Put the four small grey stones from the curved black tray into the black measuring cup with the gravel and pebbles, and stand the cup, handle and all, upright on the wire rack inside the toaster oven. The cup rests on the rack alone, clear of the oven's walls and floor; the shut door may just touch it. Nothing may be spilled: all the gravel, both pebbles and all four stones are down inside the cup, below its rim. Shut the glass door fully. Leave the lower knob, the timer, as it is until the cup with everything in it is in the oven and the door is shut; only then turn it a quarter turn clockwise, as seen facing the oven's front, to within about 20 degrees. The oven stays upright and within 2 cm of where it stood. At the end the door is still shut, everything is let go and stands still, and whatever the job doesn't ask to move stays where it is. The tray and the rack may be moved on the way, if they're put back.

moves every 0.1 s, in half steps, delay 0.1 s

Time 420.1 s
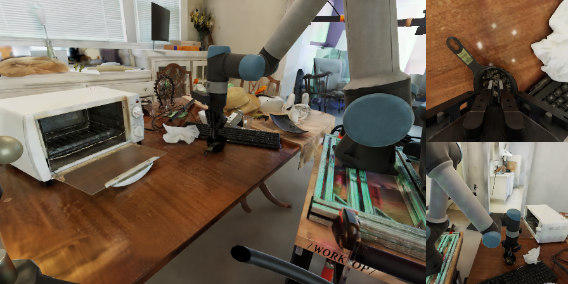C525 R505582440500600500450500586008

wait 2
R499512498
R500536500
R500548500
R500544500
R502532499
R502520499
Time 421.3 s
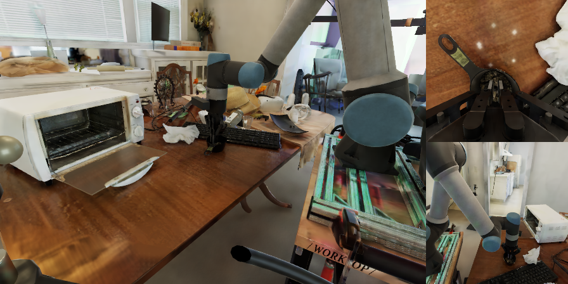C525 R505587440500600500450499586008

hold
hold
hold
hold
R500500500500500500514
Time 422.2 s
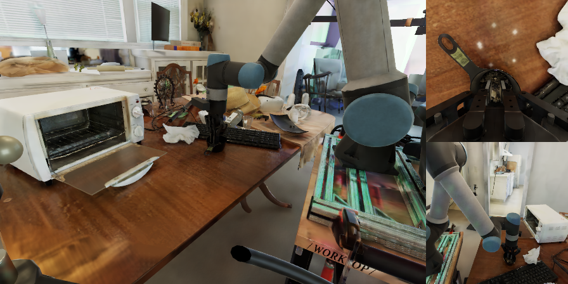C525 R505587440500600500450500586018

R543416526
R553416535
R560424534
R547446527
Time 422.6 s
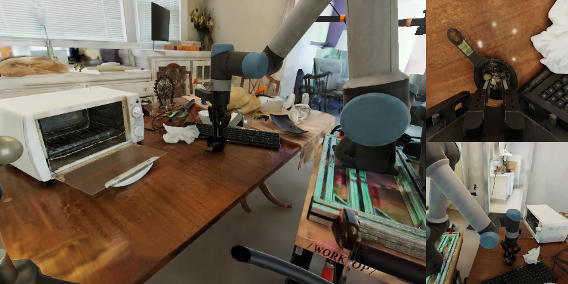C525 R509579442500600500450500586021

R532464516
R519480509
R511490504
R506494499
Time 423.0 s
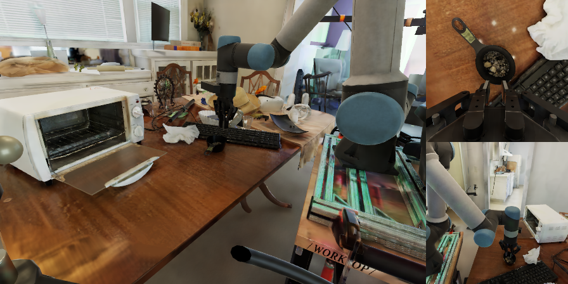C525 R513574445500600500450500586021

R504496498
hold
hold
hold
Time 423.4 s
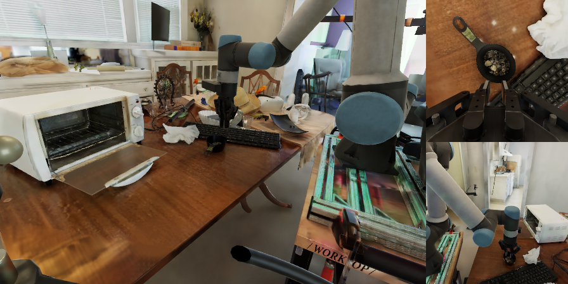C525 R514573445500600500450500586021

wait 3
R508502512500504500500
R530504546501516497500
R569508594503536497500
R620514645504558494500
R674518687504580489500
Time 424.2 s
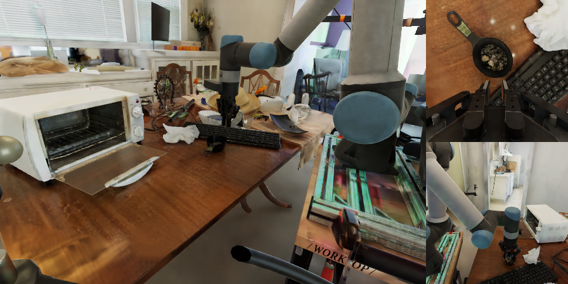C525 R517573450501600501455500589021

R651516655505568491500
R693518667504580489500
R733520666503590488500
R694516631502574490500
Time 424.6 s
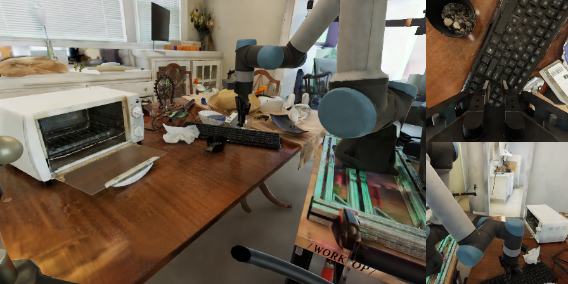C525 R537575470505600502484499599021

R730518628501584488500
R754518612502590486500
R708516583501572488500
R724516571501576488500
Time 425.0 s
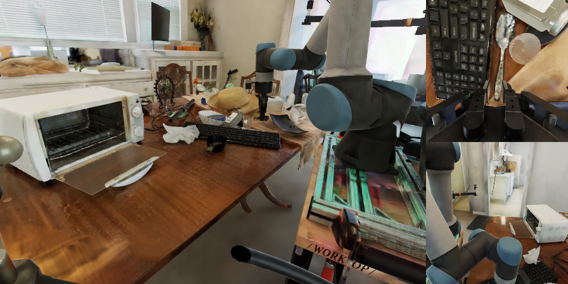C525 R564577487510600500519498598021

R719516551499574489500
R709514538500568491500
R672512525500556491500
R620508513499538494500
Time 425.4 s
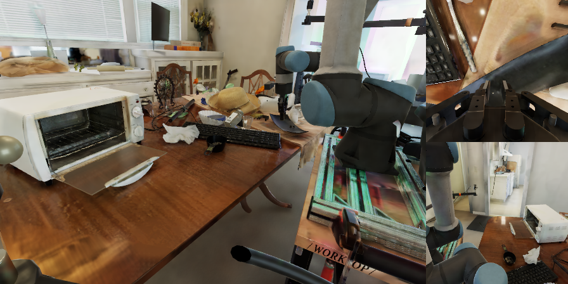C525 R590578494514599497548496588021

R572506504500524496500
R538504502499512498500
R518504501500506500500
R509504500
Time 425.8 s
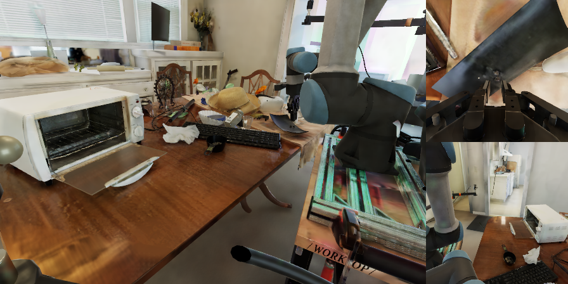C525 R601579495515599495558495581021

R504504500
hold
hold
hold
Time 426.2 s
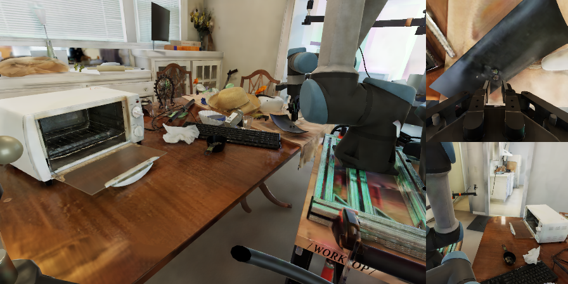C525 R602579495515599495559495580021

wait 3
R502516499500504500500
R507546497501514497500
R508560494501518497500
R508554494501518497500
R507538497502512499500
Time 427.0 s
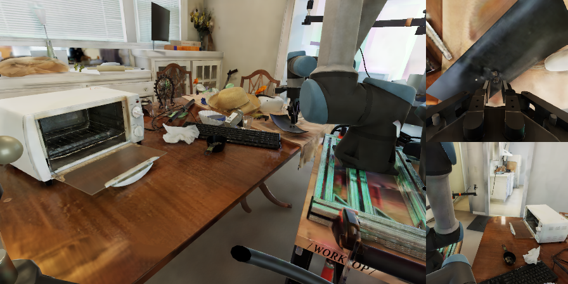C525 R602583495515599495562495578021

R505522497502508499500
R504510498
R502504499
hold
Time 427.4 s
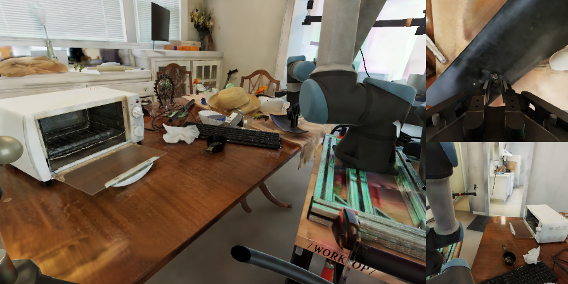C525 R603587495515599495565494576021

hold
hold
hold
R502500499500500500479
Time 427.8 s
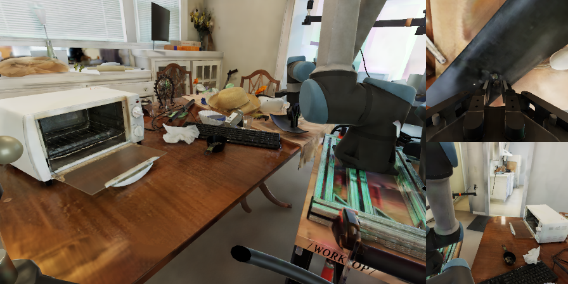C525 R603587495515599495566494575021

R502498499500500500479
R500498500500500500479
hold
R500498500500500500491
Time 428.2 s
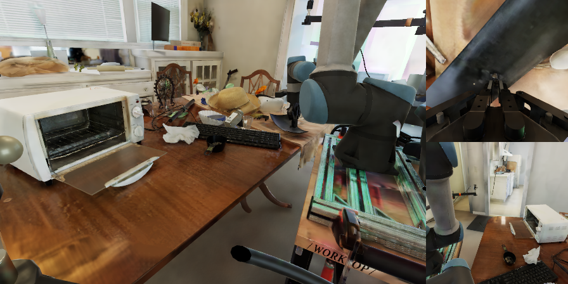C525 R603587494515599495566494575008

R500498500500500500492
R496478500500500500492
R492460497500500500492
R466438483
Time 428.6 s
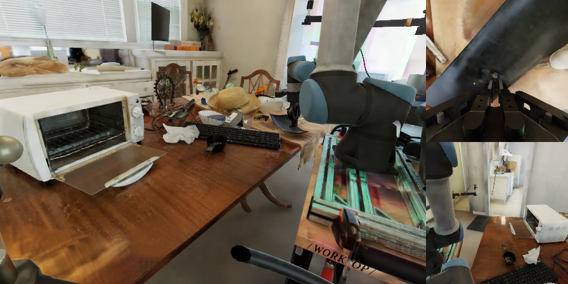C525 R603587494515599494566494575008

R443422471
R432422467
R430428466
R446448474
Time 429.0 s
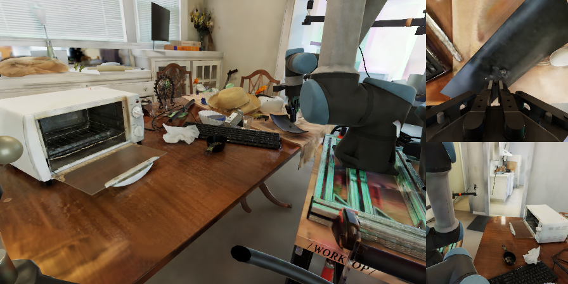C525 R598579491515599494566494575008

R464466484
R479480492
R488488499
R492494502
